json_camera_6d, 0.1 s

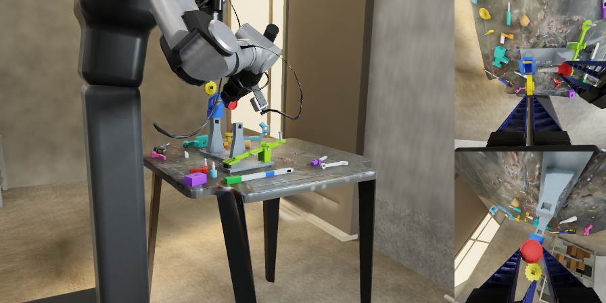R 15 -155 1327, -18 46 87, -77 49 -41, 41. L -66 -237 1373, 0 98 20, 57 16 -81, 10. Camera 325, 0 -98 -22
{"right": {"position": [0.015, -0.155, 1.327], "rotation": [0.612, 0.745, -0.265, -0.771, 0.487, -0.411], "gripper": 0.041}, "left": {"position": [-0.066, -0.237, 1.373], "rotation": [0.822, -0.116, 0.558, 0.570, 0.162, -0.806], "gripper": 0.010}}

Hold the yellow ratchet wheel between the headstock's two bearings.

{"right": {"position": [0.015, -0.155, 1.327], "rotation": [0.612, 0.745, -0.265, -0.771, 0.487, -0.411], "gripper": 0.000}, "left": {"position": [-0.063, -0.233, 1.379], "rotation": [0.823, -0.119, 0.556, 0.569, 0.171, -0.805], "gripper": 0.000}}
